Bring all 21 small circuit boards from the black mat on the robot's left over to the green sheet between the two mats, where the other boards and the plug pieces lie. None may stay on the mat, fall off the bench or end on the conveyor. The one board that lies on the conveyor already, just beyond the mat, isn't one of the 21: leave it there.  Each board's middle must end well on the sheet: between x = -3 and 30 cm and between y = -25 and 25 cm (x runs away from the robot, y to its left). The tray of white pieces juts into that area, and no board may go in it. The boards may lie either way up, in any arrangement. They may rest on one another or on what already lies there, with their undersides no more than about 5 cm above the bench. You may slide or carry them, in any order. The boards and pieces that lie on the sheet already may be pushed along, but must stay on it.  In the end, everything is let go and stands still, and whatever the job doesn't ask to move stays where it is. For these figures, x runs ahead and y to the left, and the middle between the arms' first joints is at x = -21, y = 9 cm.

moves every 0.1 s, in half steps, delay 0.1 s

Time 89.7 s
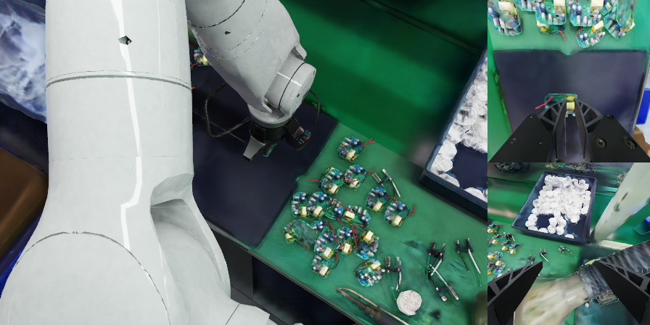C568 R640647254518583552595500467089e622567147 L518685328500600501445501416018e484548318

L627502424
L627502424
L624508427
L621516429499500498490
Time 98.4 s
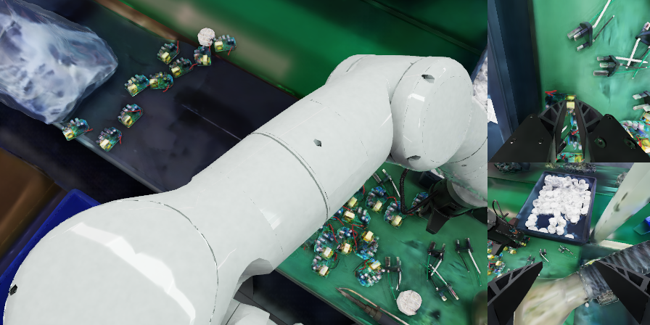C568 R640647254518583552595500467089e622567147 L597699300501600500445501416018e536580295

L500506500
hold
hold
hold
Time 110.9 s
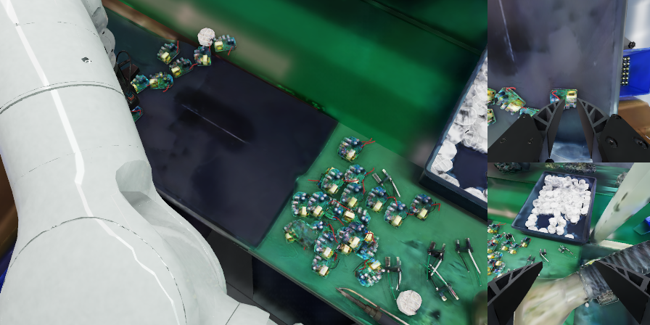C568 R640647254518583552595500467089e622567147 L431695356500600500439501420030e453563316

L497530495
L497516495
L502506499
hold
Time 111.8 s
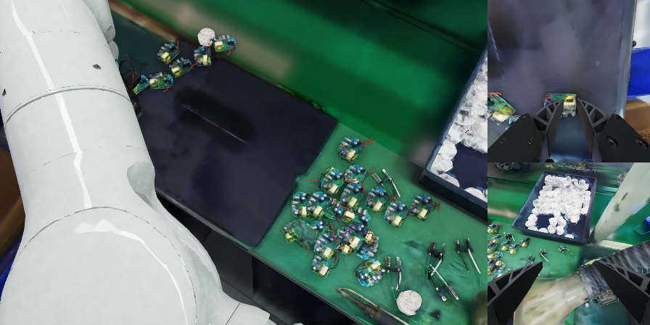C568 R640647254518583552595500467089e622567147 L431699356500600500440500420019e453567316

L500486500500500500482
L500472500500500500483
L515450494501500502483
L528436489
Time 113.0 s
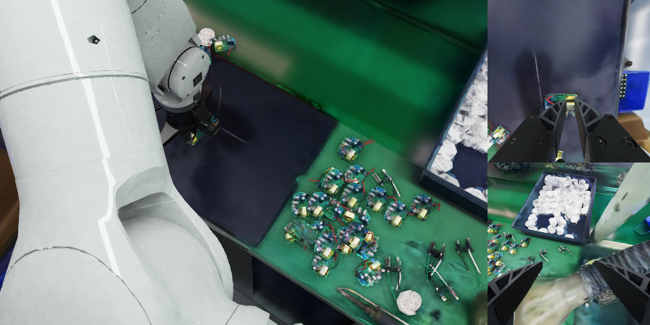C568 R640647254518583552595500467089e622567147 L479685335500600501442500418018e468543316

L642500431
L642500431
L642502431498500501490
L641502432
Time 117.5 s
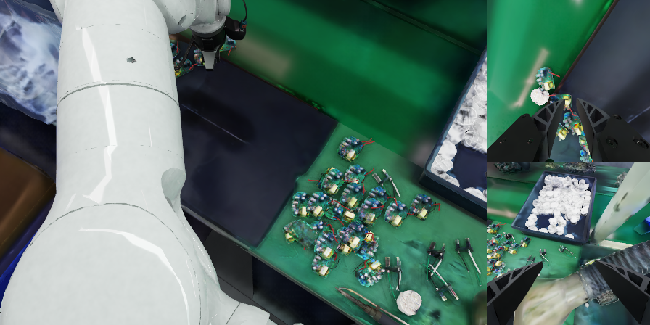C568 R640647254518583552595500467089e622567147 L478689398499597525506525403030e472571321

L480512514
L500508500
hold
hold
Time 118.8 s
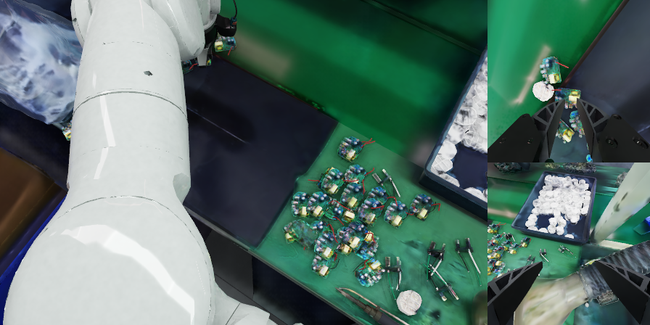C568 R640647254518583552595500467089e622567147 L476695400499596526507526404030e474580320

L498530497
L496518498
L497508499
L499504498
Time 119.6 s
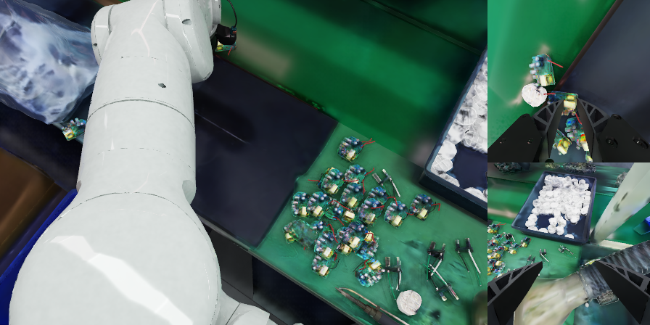C568 R640647254518583552595500467089e622567147 L476699399498597526506526404021e476586319

L500488500500500500480
L498478501500500500480
L508460493501502502480
L520450482
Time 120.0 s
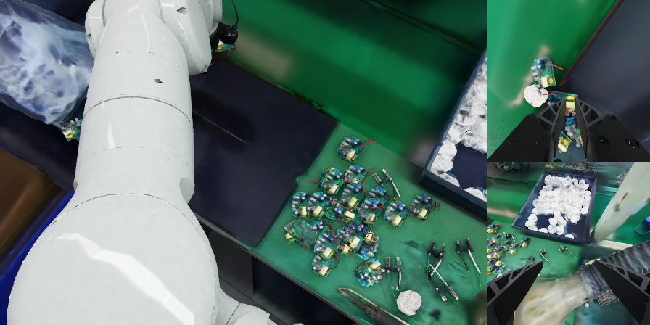C568 R640647254518583552595500467089e622567147 L477696398498597525505526403021e475579320

L564452455501508497490
L592458432501514497490
L616474409499516498490
L622484406501516497490
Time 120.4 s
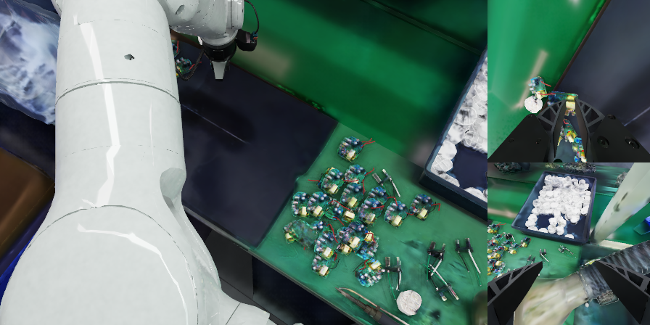C568 R640647254518583552595500467089e622567147 L495689383500597526497526404021e475564321

L628494398499518498490
L628496398499520498490
L629496399499520498490
L626498397499518498490
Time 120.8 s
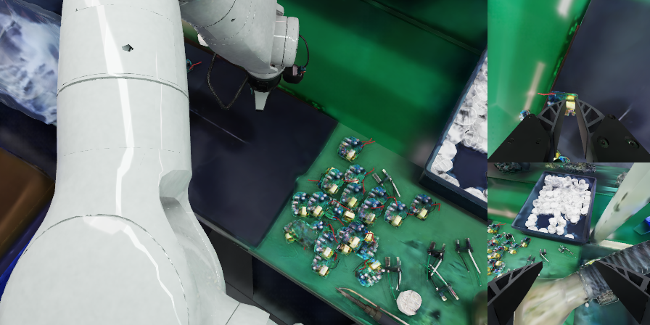C568 R640647254518583552595500467089e622567147 L517689365503597526487526404021e480559321

L627498396500518500490
L625500392498520501490
L625502392497520499490
L624502393499520498490
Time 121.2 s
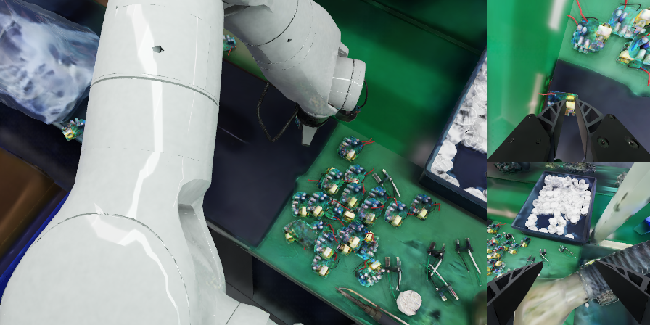C568 R640647254518583552595500467089e622567147 L542688345507597525475526407021e493559320

L624502393500520500490
L623502392500520500490
L624502393500518500490
L624502393498518501490
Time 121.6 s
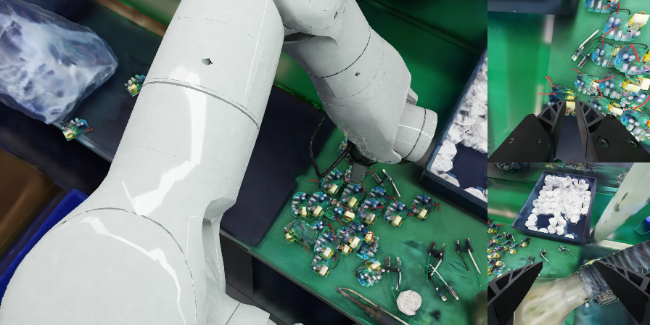C568 R640647254518583552595500467089e622567147 L566688324510596525464526411021e510563315

L626502394500520500490
L625502392500520500490
L621510393499518498490
L617516397499516498490
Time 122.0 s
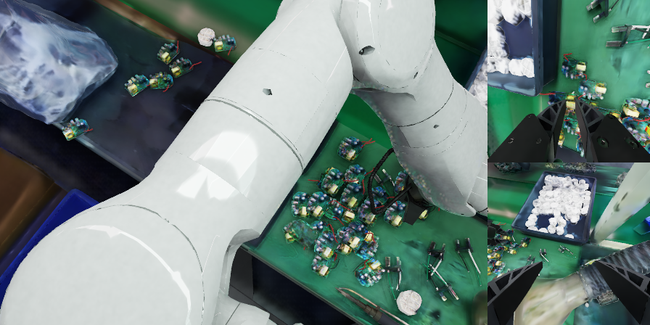C568 R640647254518583552595500467089e622567147 L592688304513596523453526416021e528569304

L588528420500514500490e573534422
L565534440500510500490e556536432
L529538474
L509540488
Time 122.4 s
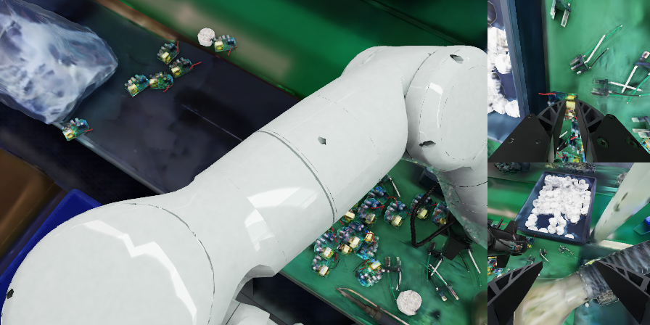C568 R640647254518583552595500467089e622567147 L606694292515597522448526419021e539576292

L499532498
L499524498
L500512500
L498504501
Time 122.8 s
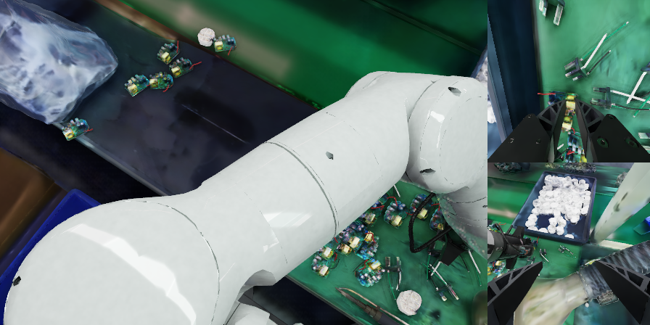C568 R640647254518583552595500467089e622567147 L606699292514597522448526419021e540580290

hold
hold
L499500503500502500514
L499500503500502500510
L499488503500500500508
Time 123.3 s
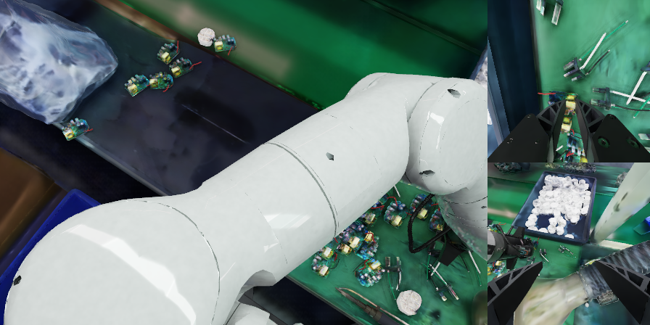C568 R640647254518583552595500467089e622567147 L606699291514597521447526419030e540579290

L498478501
L486462512501502502500
L471454521501504502500
L434456546501510502500
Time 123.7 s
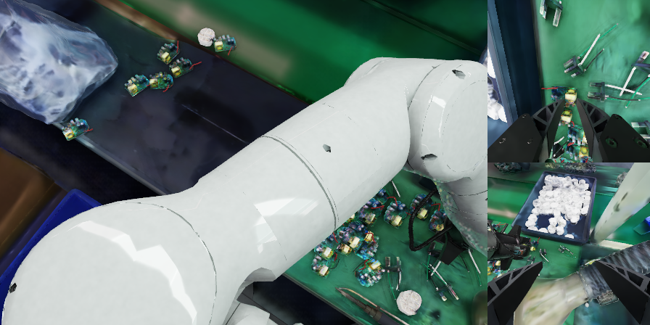C568 R640647254518583552595500467089e622567147 L601692293514597521444525421030e536572296

L400464563500514504500
L374478582499516507500
L369490585499518507500
L359496589500518509500
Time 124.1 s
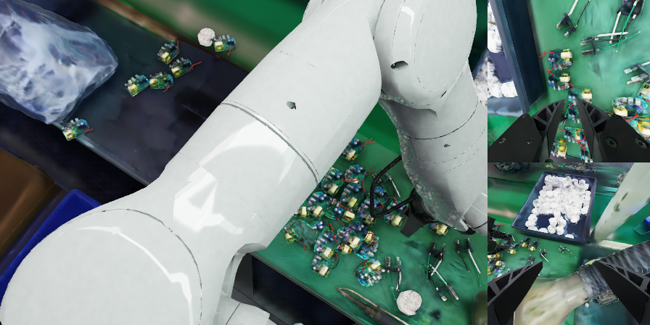C568 R640647254518583552595500467089e622567147 L580689305513597519434523428030e526561305

L359496584499518507500
L361496583499518507500
L361496583500518509500
L361496583500518509500
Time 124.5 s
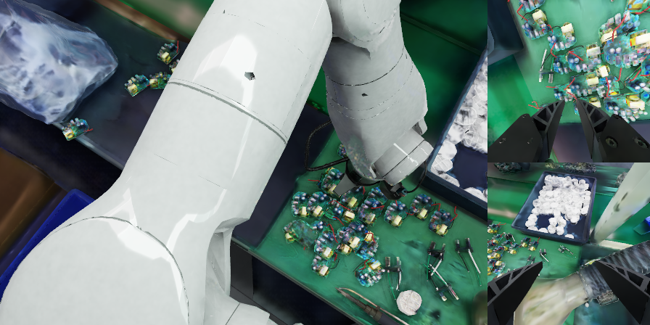C568 R640647254518583552595500467089e622567147 L553689321511598516423519439030e512552313

L360498581499516507500e425474522
L357498581499516507500e424480520
L358498578499516507500
L359498580500516509500
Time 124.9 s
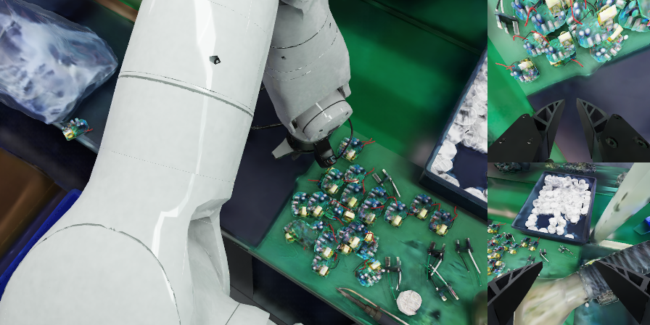C568 R640647254518583552595500467089e622567147 L525689336509599514414514451030e499548316

L361498583499518507500
L361498583499518507500
L358498582502516508500
L359498580502518508500
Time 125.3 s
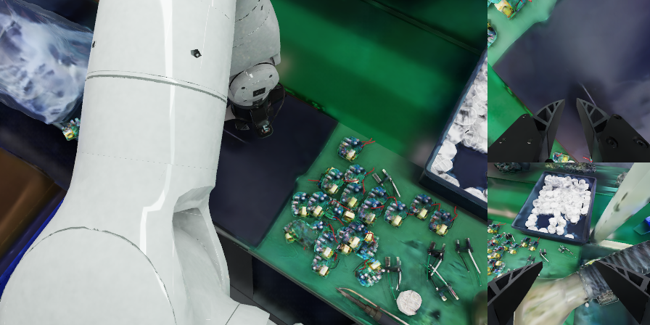C568 R640647254518583552595500467089e622567147 L499689352506599513407510464030e489548318

L355502577500518509500
L355502577499516510500
L354504575499516510500
L357506576499518507500e440560508
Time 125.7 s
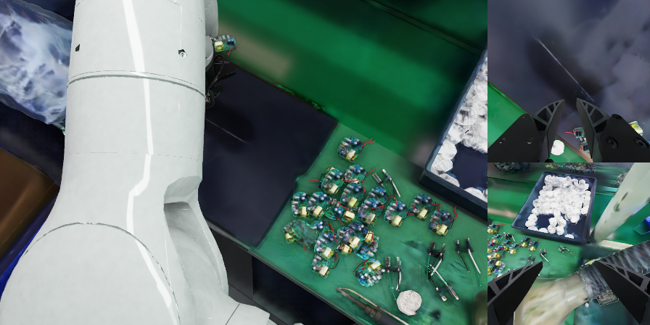C568 R640647254518583552595500467089e622567147 L472688368503599511403505478030e480555320

L355510573499518507500e438574505
L375512559500514509500
L397514545500512509500
L441512522498506505500
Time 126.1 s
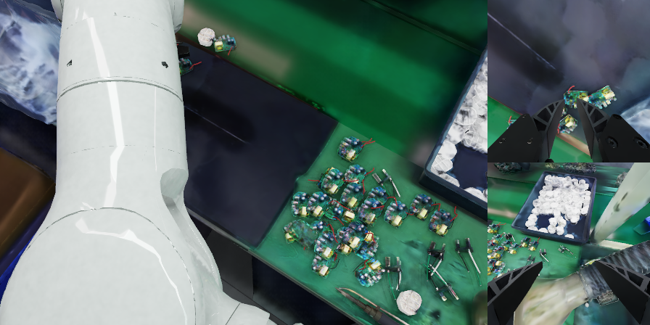C568 R640647254518583552595500467089e622567147 L449690382500599511401502490030e471567321

L466510505
L490506499
L495502498
hold
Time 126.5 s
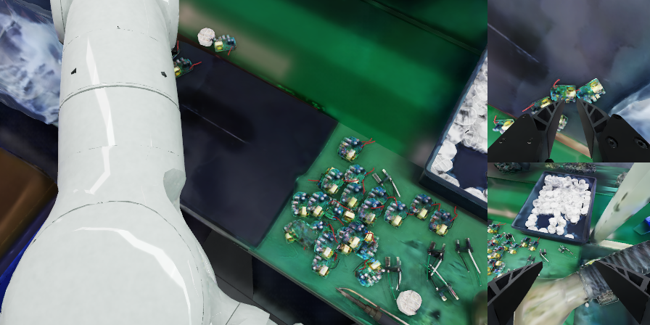C568 R640647254518583552595500467089e622567147 L445691382499599511400500490030e469572321

hold
L497516499
L499530498
L497540495
L497542495
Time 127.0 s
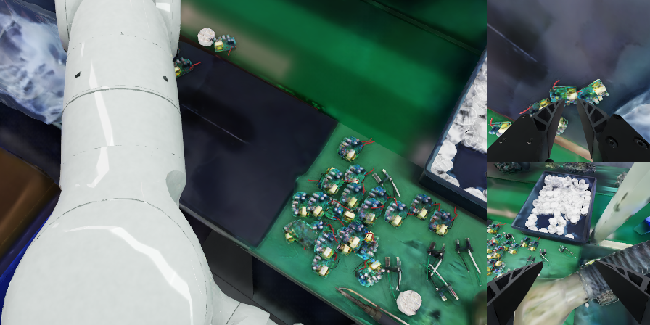C568 R640647254518583552595500467089e622567147 L445695383499599511401500490030e469576320

L497530495
L497518495
L499506498
hold
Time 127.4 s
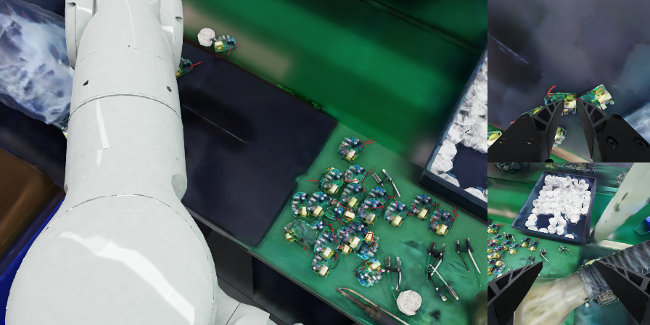C568 R640647254518583552595500467089e622567147 L444699382499599511401500490030e469581319

hold
hold
L502500499500498500470
L502500499500498500470
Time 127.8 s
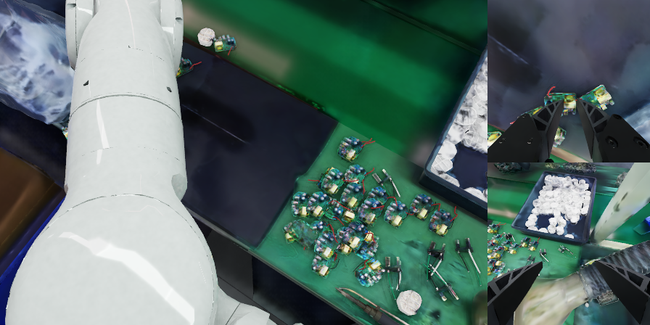C568 R640647254518583552595500467089e622567147 L444699382499599511401500489019e469581320

L503486501500500500482
L501472502500500500482
L513450495500498500483
L527436487502494499490
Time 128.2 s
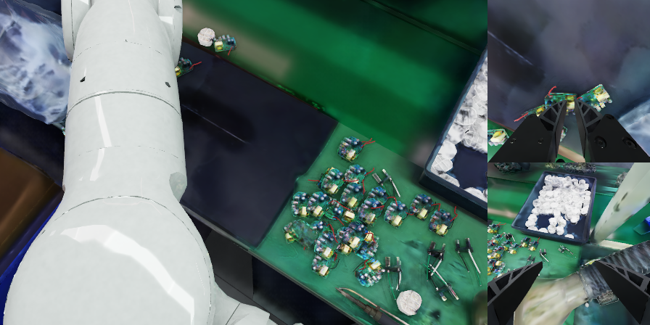C568 R640647254518583552595500467089e622567147 L445695381498600510401499489019e470573320

L571438467502488499490
L602448449502482499490
L630468433501480497490
L632484428501478497490
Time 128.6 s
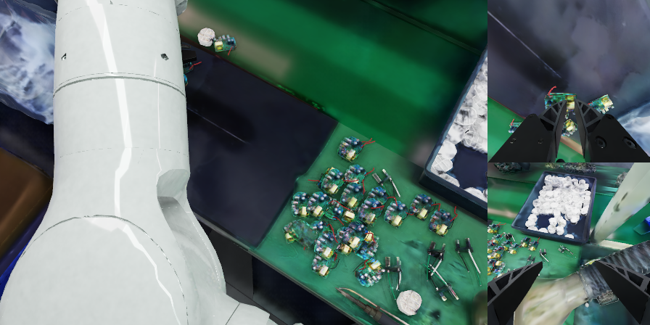C568 R640647254518583552595500467089e622567147 L462686371497599511403499477019e476556320

L637494421499478498490
L634494420499480498490
L635496417499480498490
L632496416497480499490
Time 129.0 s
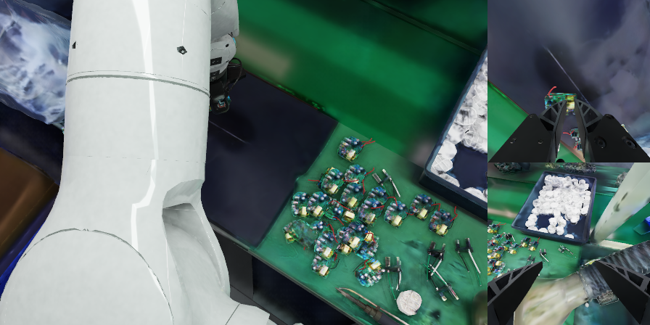C568 R640647254518583552595500467089e622567147 L488686355496599511408500460019e487547318

L634498415497480499490
L631498419500480500490
L631498415498480501490e545502491
L630500413497480499490e546510492
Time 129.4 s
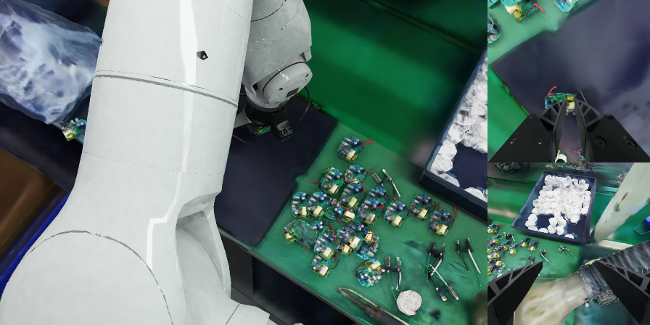C568 R640647254518583552595500467089e622567147 L518685338494599510417501444018e499545315

L629502411497478499490
L627502412497480499490
L628502414497480499490
L626502415498480501490
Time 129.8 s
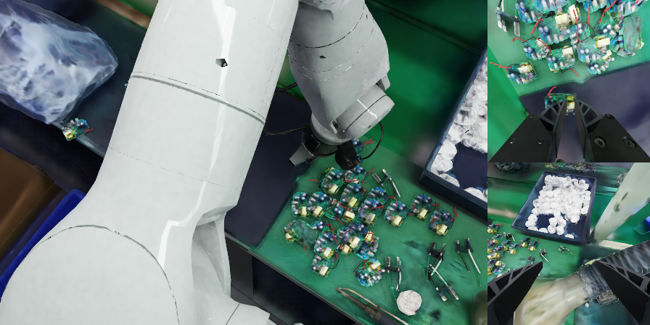C568 R640647254518583552595500467089e622567147 L541685324493599509427501432018e509549313

L630502413498480501490
L629502411497480499490
L625510413497480499490
L620516416497480499490
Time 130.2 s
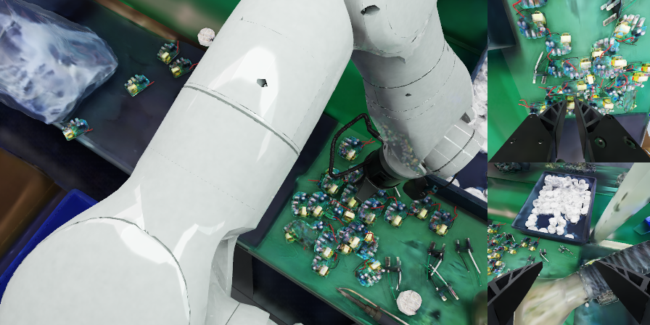C568 R640647254518583552595500467089e622567147 L567685308492599507439501421018e523557307

L593528433497486499490
L565534449500490500490
L528538473499494503490
L511538482
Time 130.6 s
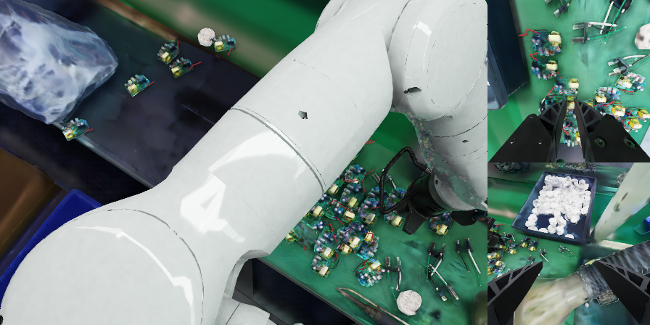C568 R640647254518583552595500467089e622567147 L582691298492599506445501416018e532566300

L498530497
L496520498
L496510498
L496504500
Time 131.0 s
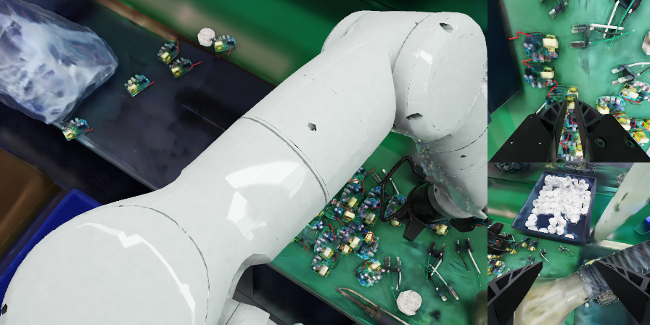C568 R640647254518583552595500467089e622567147 L582695298491599506445500416018e534570299

hold
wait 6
L499500498500500500514
L500500500500500500513
L500492500500500500511
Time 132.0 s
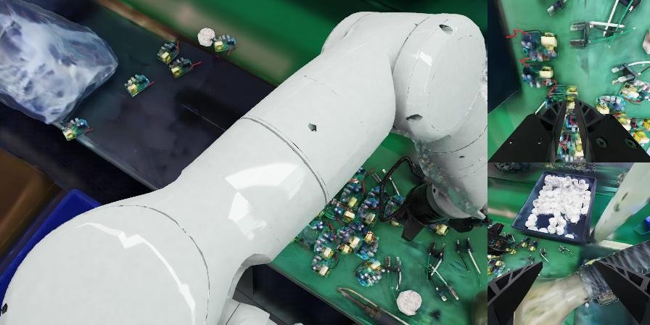C568 R640647254518583552595500467089e622567147 L581695297491599506445500416029e534570299

L500486500
L487478510
L473472522502502499500
L437472552502506499500
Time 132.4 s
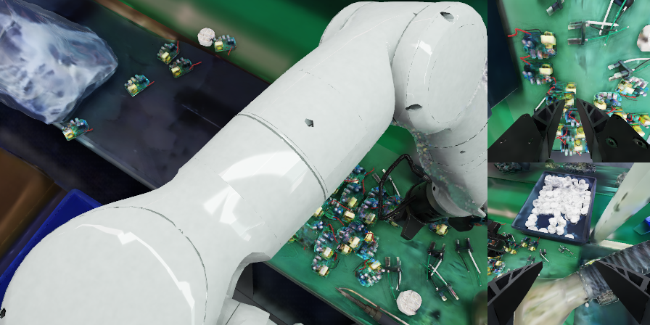C568 R640647254518583552595500467089e622567147 L578692299491599506444500417030e531566302

L409476574502508499500
L383486598504508500500
L377492599504510500500e431452541
L370496599503508501500e430460535
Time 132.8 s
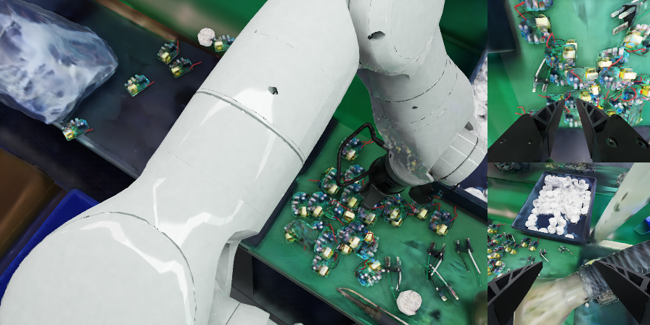C568 R640647254518583552595500467089e622567147 L555689317493599508436502423030e517557310

L371496601503508501500
L371496601503508501500
L370496599504508502500
L371496596504508502500
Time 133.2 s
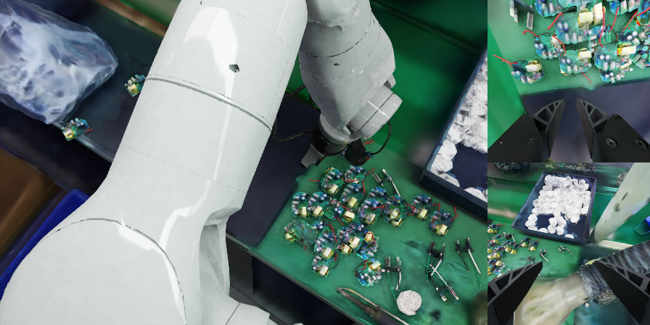C568 R640647254518583552595500467089e622567147 L532689335493599510431503428030e506552315

L371498596503510501500
L370498599503508501500
L368498600504508500500
L372498598504508500500
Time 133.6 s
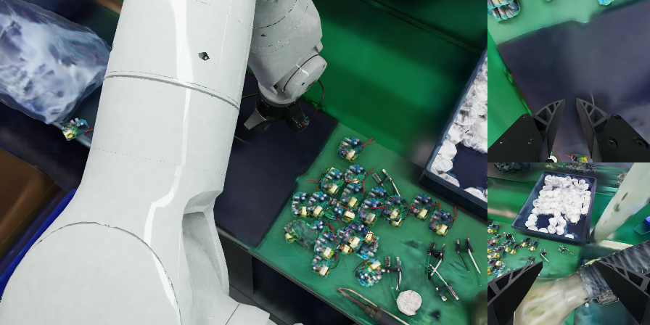C568 R640647254518583552595500467089e622567147 L507689353494599512425504434030e493551318

L370498599503508501500
L370500599503508501500
L366504596505508502500
L367506594504508502500
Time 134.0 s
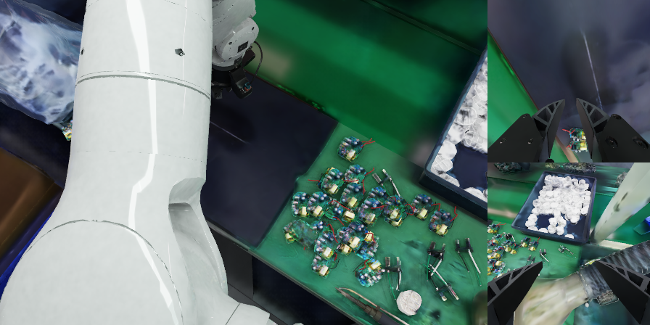C568 R640647254518583552595500467089e622567147 L482689373496599514420505441030e482557320

L368510591504510502500e441572506
L387510577504508502500e450574501
L406514558503504501500
L448512534
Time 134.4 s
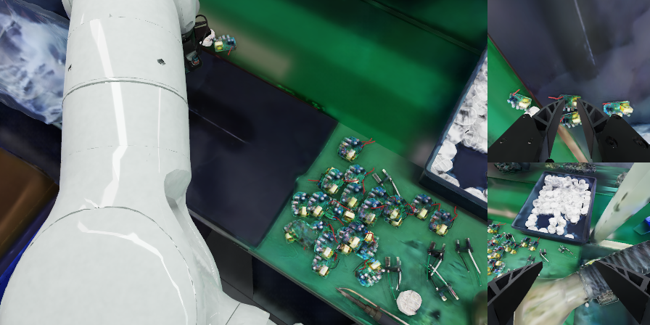C568 R640647254518583552595500467089e622567147 L461689389497599516416506446030e474568321

L470510512
L496506500
hold
hold
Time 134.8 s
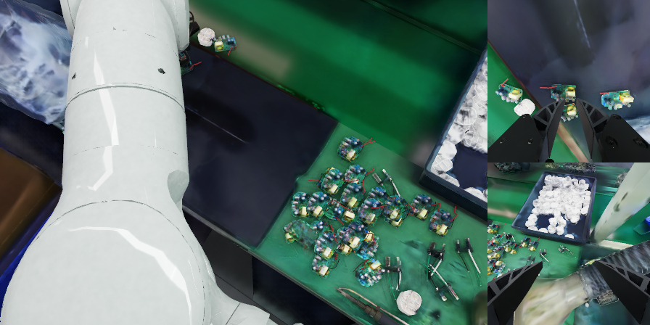C568 R640647254518583552595500467089e622567147 L458691391496599516416505446030e472574321

hold
L500516500
L500532500
L498542497
L501542497
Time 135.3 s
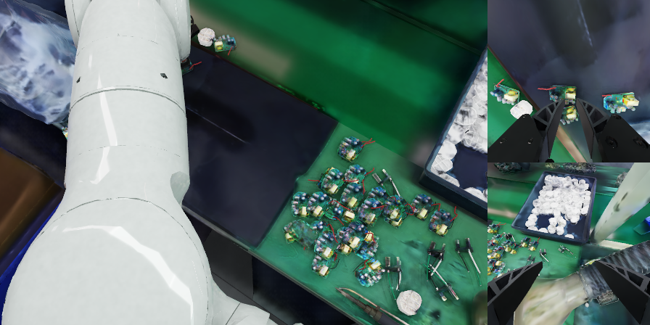C568 R640647254518583552595500467089e622567147 L457695391496599517416506446030e472578320

L501530497
L502518496
L503508498
L504504500
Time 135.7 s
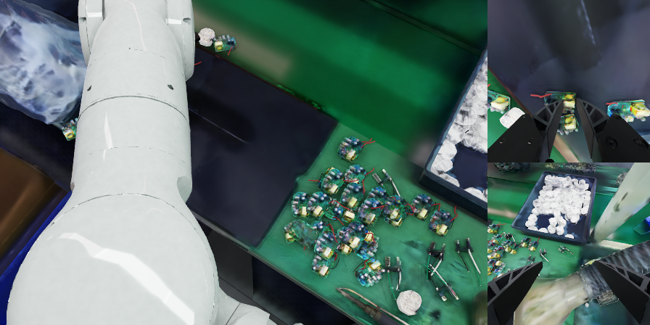C568 R640647254518583552595500467089e622567147 L457699391496599516416505446030e472583320

hold
hold
hold
hold
hold
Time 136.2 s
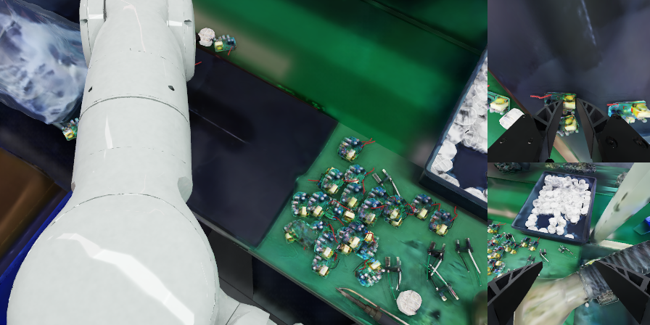C568 R640647254518583552595500467089e622567147 L457699391496599516416505446030e473583320

hold
hold
L500498500500502500470
L500498500500502500470
L499484498500500500482
